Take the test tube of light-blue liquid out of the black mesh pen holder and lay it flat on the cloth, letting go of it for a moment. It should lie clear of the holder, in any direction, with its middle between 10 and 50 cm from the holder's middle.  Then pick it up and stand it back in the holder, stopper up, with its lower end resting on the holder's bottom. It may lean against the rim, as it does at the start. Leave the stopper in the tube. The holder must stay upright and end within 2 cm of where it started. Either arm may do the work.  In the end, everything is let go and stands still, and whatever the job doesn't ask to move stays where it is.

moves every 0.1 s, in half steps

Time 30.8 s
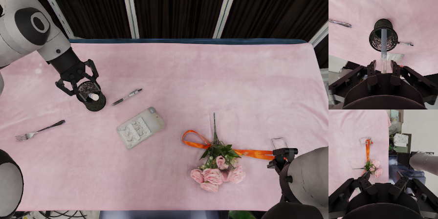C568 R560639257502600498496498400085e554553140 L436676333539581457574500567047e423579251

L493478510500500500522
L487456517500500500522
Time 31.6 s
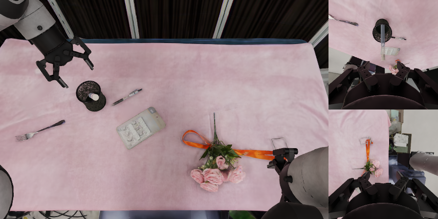C568 R560639257502600498496498400085e554553140 L434655336539582459575498566085e423575248

L496498502494498502500
L496508502494498502500
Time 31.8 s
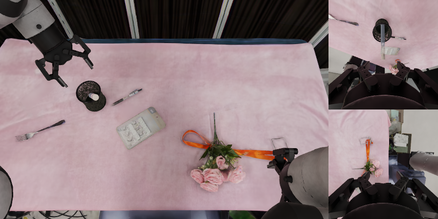C568 R560639257502600498496498400085e554553140 L434654336539582459575498566085e423575248

L496508502494498502500
L494508502494498502500
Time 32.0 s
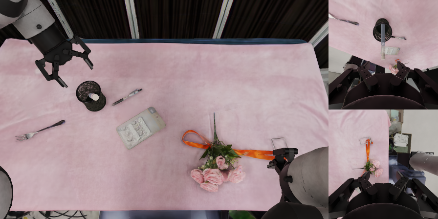C568 R560639257502600498496498400085e554553140 L434654336539582458575499567085e423575248

L494508504
L494506506
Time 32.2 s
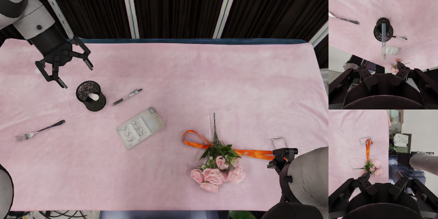C568 R560639257502600498496498400085e554553140 L434654335539582457574500567085e422576248

L496504508
L498502508
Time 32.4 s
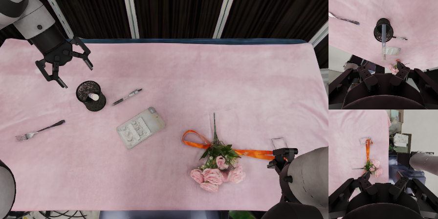C568 R560639257502600498496498400085e554553140 L434655336539581457574500567085e422577249

L500498504
L500498502
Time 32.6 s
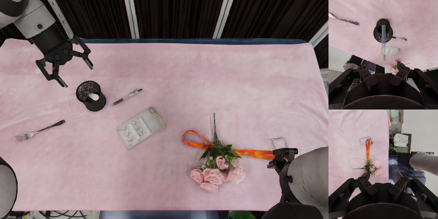C568 R560639257502600498496498400085e554553140 L434655336539581457574500567085e422578249

hold
hold
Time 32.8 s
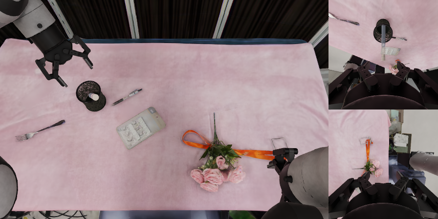C568 R560639257502600498496498400085e554553140 L434655337539582457574500567085e422578249

hold
hold
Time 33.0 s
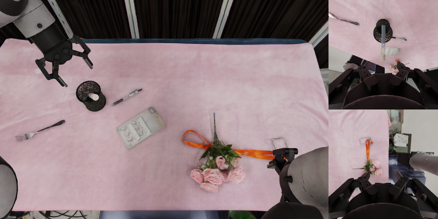C568 R560639257502600498496498400085e554553140 L434655337539582457574500567085e422578249

hold
hold
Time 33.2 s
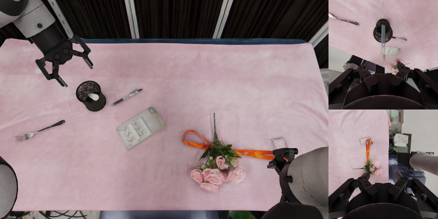C568 R560639257502600498496498400085e554553140 L434655337539582457574500567085e422578249

hold
hold
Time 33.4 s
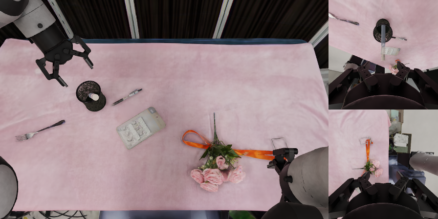C568 R560639257502600498496498400085e554553140 L434655337539582457574500567085e422578249

hold
hold
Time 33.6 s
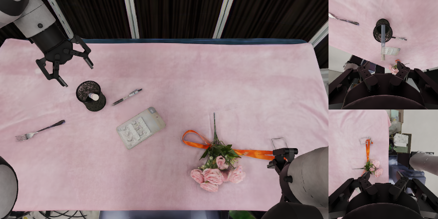C568 R560639257502600498496498400085e554553140 L434655337539582457574500567085e422578249

hold
hold
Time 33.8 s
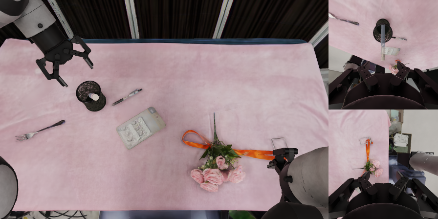C568 R560639257502600498496498400085e554553140 L434655337539582457574500567085e422578249

done
